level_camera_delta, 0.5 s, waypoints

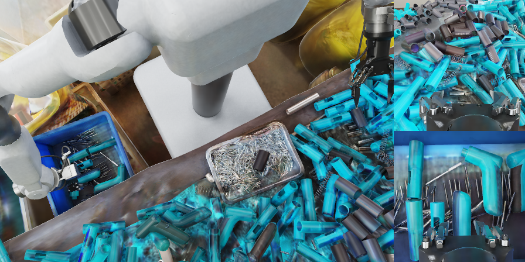R -435 1243 23, 13 99 6, 39 0 -92, 48. L 465 819 210, 14 56 -81, -98 -3 -19, 88. Camera 973, 0 99 16, 100 0 0

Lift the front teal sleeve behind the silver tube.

R500480499499500500504 L500502503503507498500
